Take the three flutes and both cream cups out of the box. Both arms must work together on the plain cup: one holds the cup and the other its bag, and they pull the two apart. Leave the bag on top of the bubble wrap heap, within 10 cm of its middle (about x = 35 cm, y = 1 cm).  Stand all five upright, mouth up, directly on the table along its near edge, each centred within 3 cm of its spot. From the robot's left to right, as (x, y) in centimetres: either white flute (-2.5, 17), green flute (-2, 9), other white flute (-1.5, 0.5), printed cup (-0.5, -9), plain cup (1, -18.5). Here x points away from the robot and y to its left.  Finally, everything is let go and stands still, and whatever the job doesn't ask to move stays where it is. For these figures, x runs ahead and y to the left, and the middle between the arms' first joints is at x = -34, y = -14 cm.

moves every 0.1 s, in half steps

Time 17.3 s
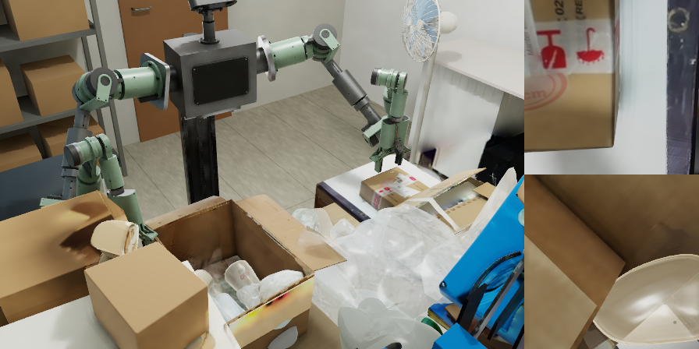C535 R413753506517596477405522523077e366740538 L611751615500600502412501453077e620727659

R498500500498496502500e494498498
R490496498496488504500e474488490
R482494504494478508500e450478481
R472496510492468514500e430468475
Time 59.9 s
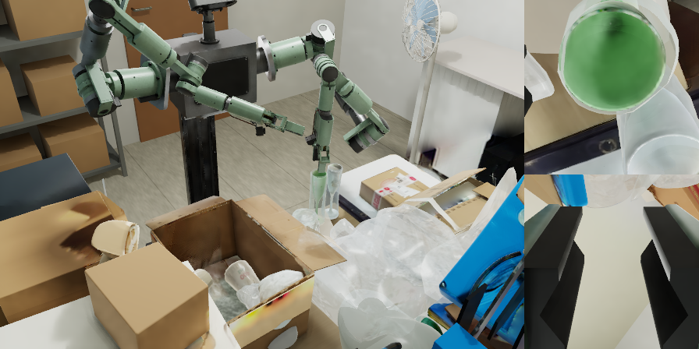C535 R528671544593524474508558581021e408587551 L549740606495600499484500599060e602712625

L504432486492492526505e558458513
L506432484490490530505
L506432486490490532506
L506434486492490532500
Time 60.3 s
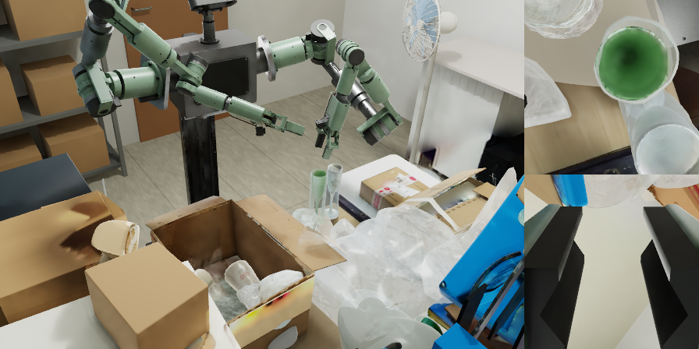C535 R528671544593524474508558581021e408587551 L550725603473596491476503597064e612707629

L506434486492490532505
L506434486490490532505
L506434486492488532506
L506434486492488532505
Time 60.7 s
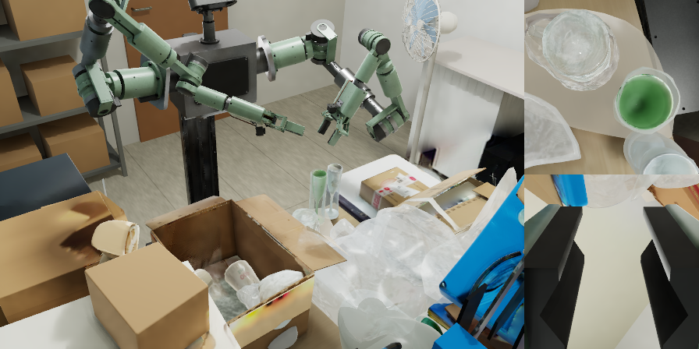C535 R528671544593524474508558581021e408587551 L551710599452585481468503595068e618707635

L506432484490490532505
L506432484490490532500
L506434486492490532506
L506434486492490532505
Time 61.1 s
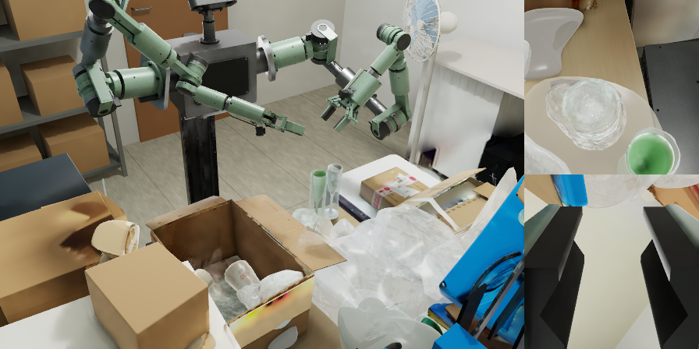C535 R528671544593524474508558581021e408587551 L552695596434570471460501592072e621709639

L504462492496494518500
L502492498
hold
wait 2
R500508482500504502500e506504496
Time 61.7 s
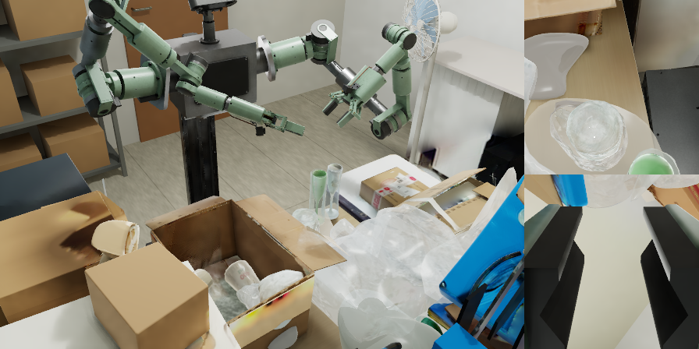C535 R528672544593524473508558581021e409588550 L553692595431566469459500591073e622710640

R499536436496516504500e526526480
R490576380492532506500e553556457
R469618335488544512500e569584441
R435658313484552522500e575610431
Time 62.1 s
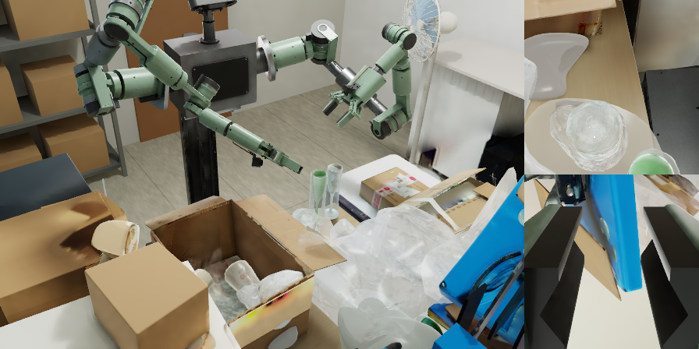C535 R523690515581527447524566571021e419601541 L553692595431566469459500591073e622710640

R397682314480556532500e573632431
R363694334477556540500e567646437
R340688368475552546500e557654449
R333666405475546548500e545648461
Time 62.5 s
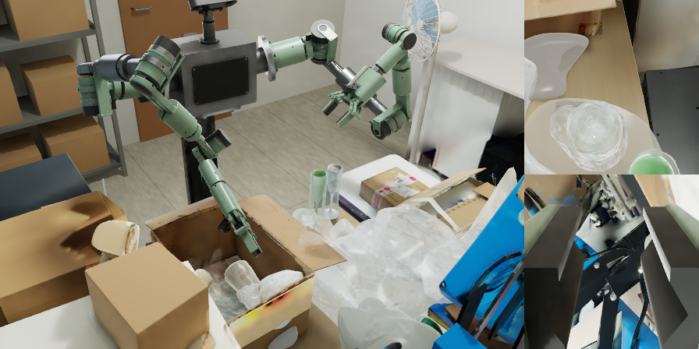C535 R492729481542533416525585546021e432630529 L553692595431566469459500591073e622710640

R345634440481536546500e530630472
R375596466485526538500e516600484
R424556487492516522500e510564492
R474522498498506508500e504524498
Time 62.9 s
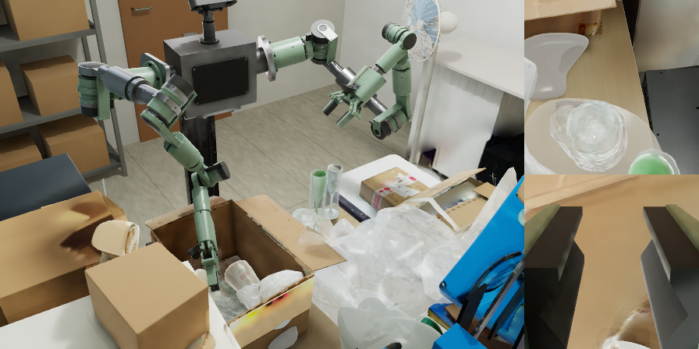C535 R470747474519532407511593535021e436650525 L553692595431566469459500591073e622710640

R496506500
hold
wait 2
R500508498502504498500e498504496
R502536494512514494500e492518490
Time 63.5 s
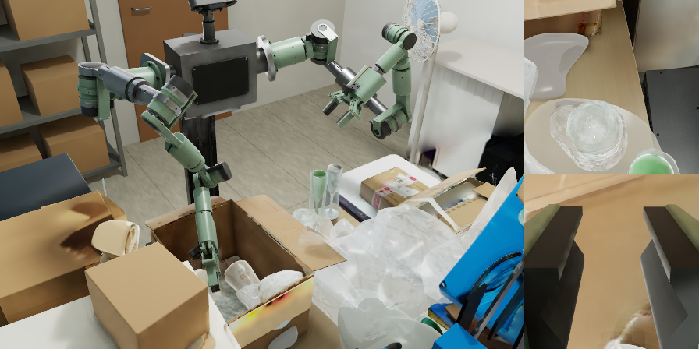C535 R471748474517533407513593536021e435651525 L553692595431566469459500591073e622710640

R502568488522526490500e484534482
R502592486532538484500e476550476
R502606490540546481500e472558476
R504608490544548477500e468560476
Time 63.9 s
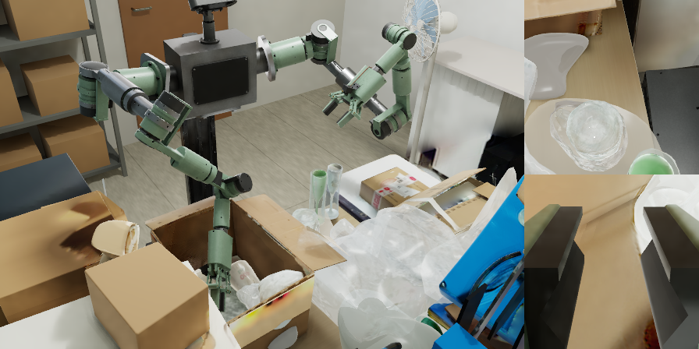C535 R472768471497556417536578551021e431661520 L553692595431566469459500591073e622710640

R506600492542546475500e468558480
R508584490536542475500e472552484
R506562490528534478500e478540490
R502536494516520488500e486524494
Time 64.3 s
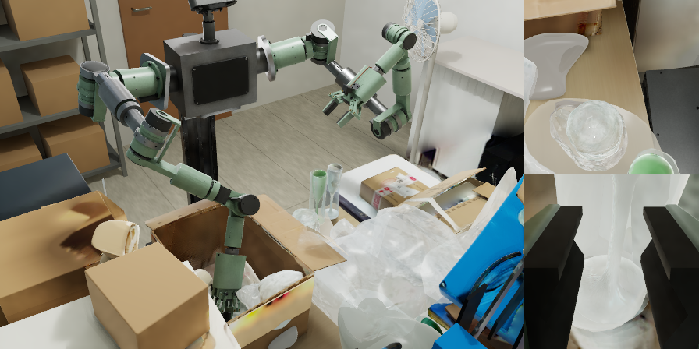C535 R473784469487575435562557554021e425670517 L553692595431566469459500591073e622710640

R500514498506506496500e496510498
hold
hold
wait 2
R498506492506508492500
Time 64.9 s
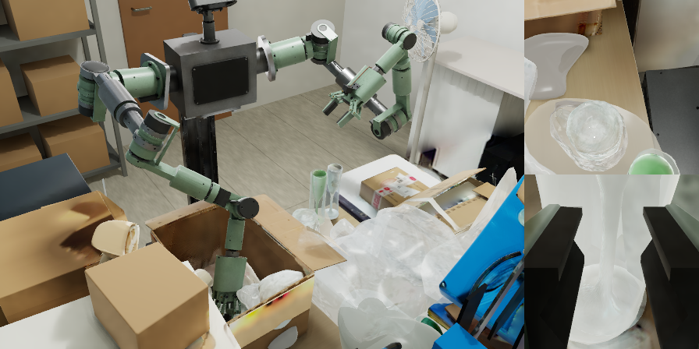C535 R474785469488577438565554554021e424672516 L553692595431566469459500591073e622710640

R498514482510516484500
R496518478506510490500
R496522484
R496522484
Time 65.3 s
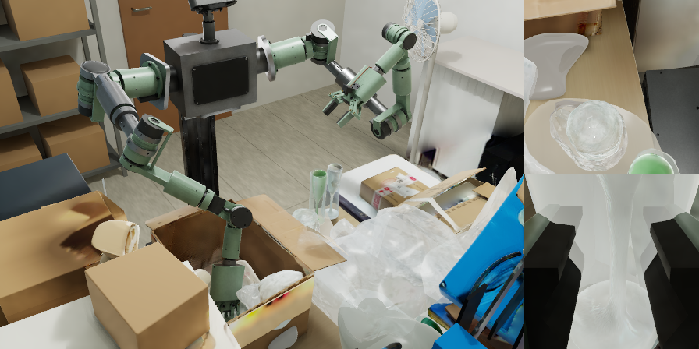C535 R472789464488580441571548551021e421674515 L553692595431566469459500591073e622710640

R496514490
R498514490
R498520488
R496520488
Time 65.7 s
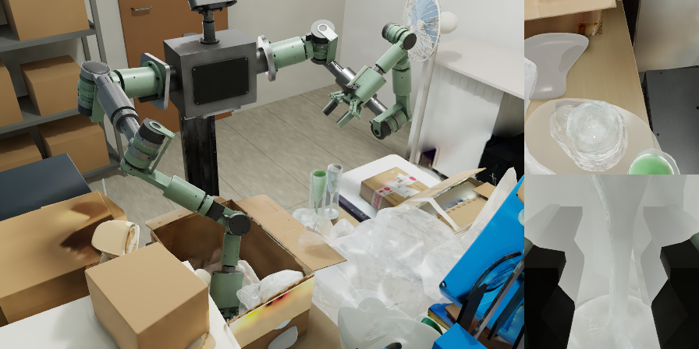C535 R472793462488580441571548551021e421677515 L553692595431566469459500591073e622710640

R498516490
R500508496
hold
R500500498500500500479
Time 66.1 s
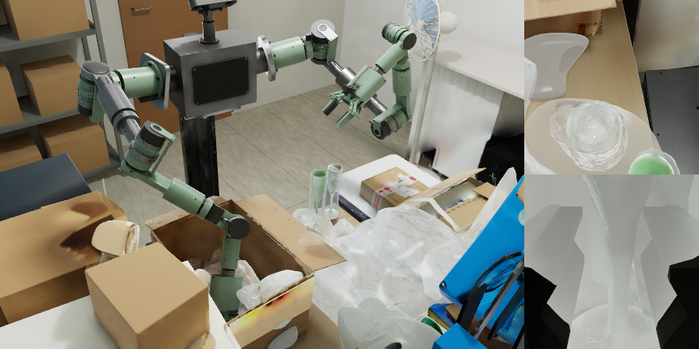C535 R472794461488580441571548551016e421678515 L553692595431566469459500591073e622710640

R500500500500500500479
R500500500500500500490
R500500500500500500492
R500498500500500500492
R500500500500500500492
R506460502
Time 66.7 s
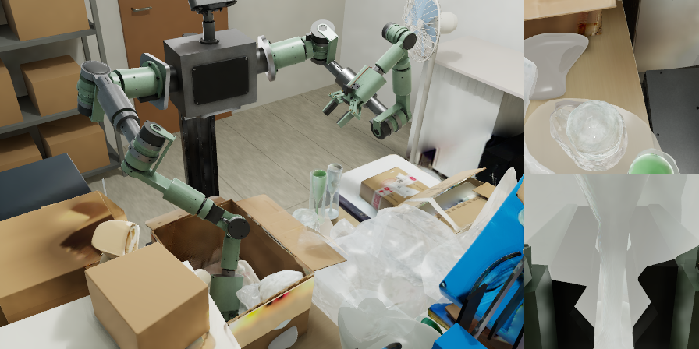C535 R472794462488580442571548552009e421677515 L553692595431566469459500591073e622710640

R512418502
R510446500
R502486496
hold
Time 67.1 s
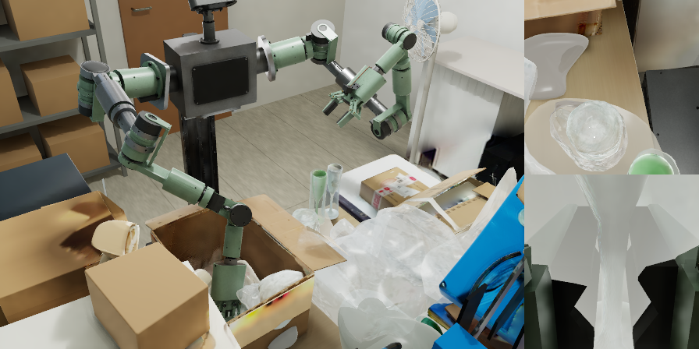C535 R474784461489580441571548552009e419670513 L553692595431566469459500591073e622710640

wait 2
R496458518510504492492
R489416534520506486492
R487408536520510482492
R483418540520514480492
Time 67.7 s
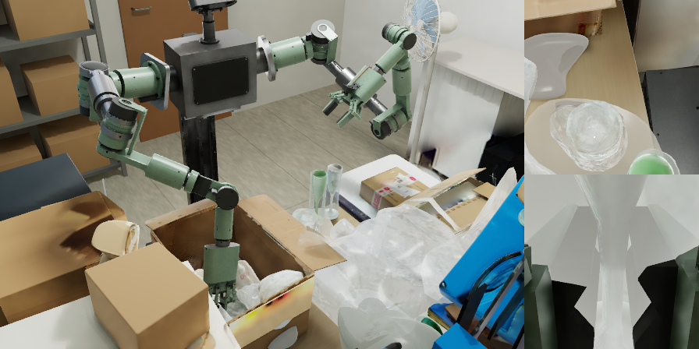C535 R471770469494588454578533553009e408658508 L553692595431566469459500591073e622710640

R481424542520516480492
R481428546520518478492
R481430548520518478492
R481432550520518478492
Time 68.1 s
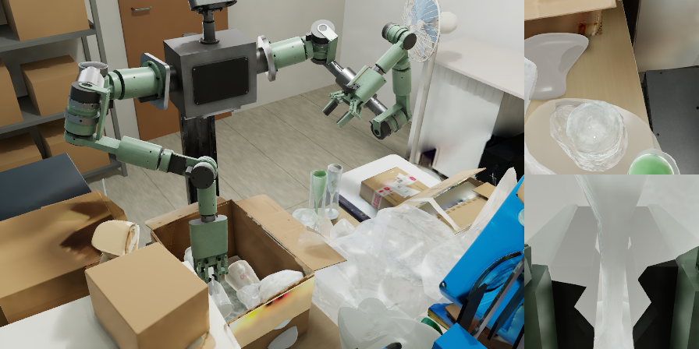C535 R467755480504595468588512546009e392648505 L553692595431566469459500591073e622710640

R481430550520518476492
R481430550520518476492
R481430550520520478492
R479430550522520478492
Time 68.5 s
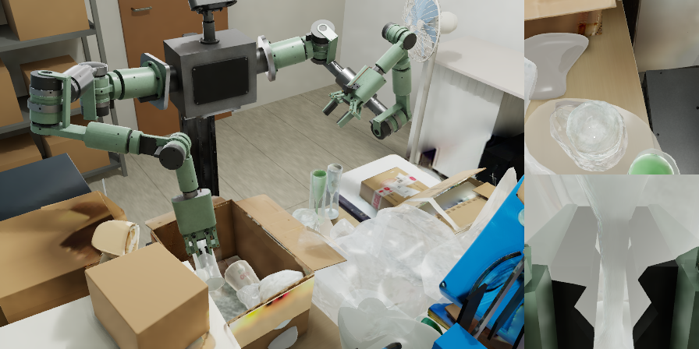C535 R463740492517597482594490533009e374641505 L553692595431566469459500591073e622710640

R481430550520518478492
R481430550520518478492
R481430550520518476492
R479430550520520476492
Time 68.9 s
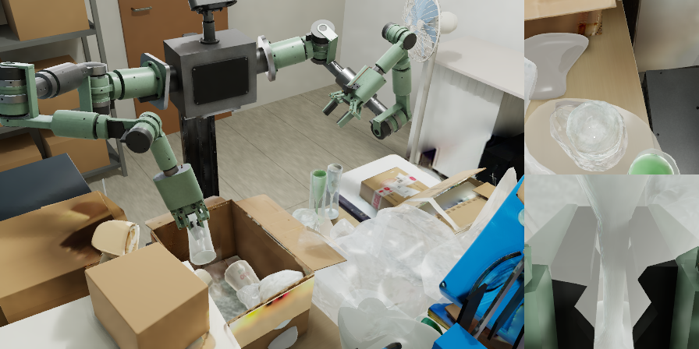C535 R459725504531595494594470516009e356638507 L553692595431566469459500591073e622710640

R481430550520520478492
R481430550520518478492
R481430550520518476492
R481430550520518476492
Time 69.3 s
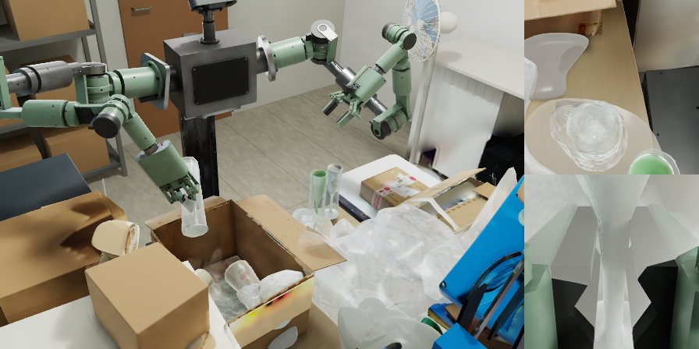C535 R456711515547588503588453497009e339636513 L553692595431566469459500591073e622710640

R481430550520518478492
R481430550520520478492
R490460528512510486492
R498490504
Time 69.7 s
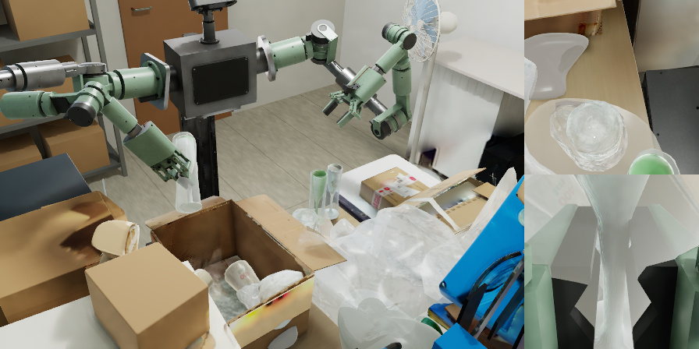C535 R453699523558581507581444483009e327637519 L553692595431566469459500591073e622710640

hold
hold
hold
R504502504e504498498
R520504518506500498492e514498492
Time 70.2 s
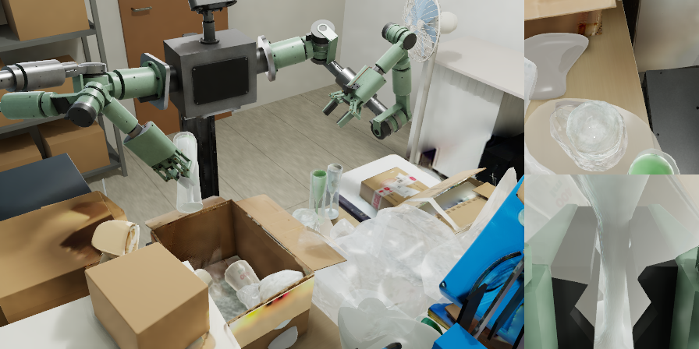C535 R454699523559581508580443482009e328637518 L553692595431566469459500591073e622710640

R539508541512498496492e528498484
R555514559518496494492e540500479
R567518577524494492492e552502475
R577522593528496490492e562502471
